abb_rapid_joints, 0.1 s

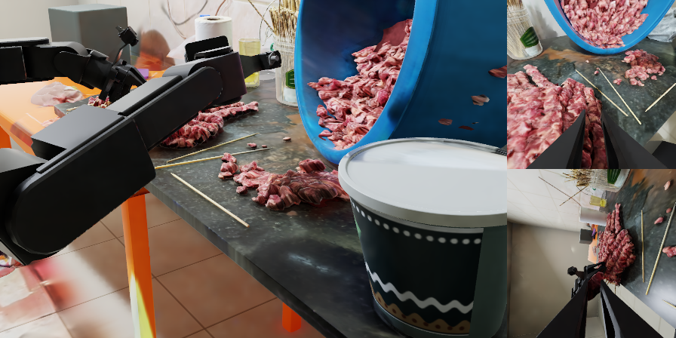R joints -27 -3 14 -80 -80 -14 58, 522 55 187, 36 92 -16, 10 -21 -97, 17. L joints 15 -37 -20 86 41 -19 -28, 509 241 100, 75 -48 -46, -53 -85 2, 23. Camera 69 -748 389, 52 76 -38, 82 -57 0
T_ROB_R: MoveAbsJ [-27.4,-3.5,14.3,-79.7,-79.9,-14.2,58.0], vmax, fine, tool0;
T_ROB_R: g_MoveTo 16.7;
T_ROB_L: MoveAbsJ [15.4,-36.5,-19.5,86.1,40.6,-18.7,-28.2], vmax, fine, tool0;
T_ROB_L: g_MoveTo 23.0;

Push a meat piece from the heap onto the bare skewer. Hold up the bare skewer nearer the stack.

T_ROB_R: g_MoveTo 2.2;
T_ROB_L: MoveAbsJ [13.7,-29.2,-19.9,90.5,34.7,-5.6,-32.9], vmax, fine, tool0;
T_ROB_L: g_MoveTo 23.2;
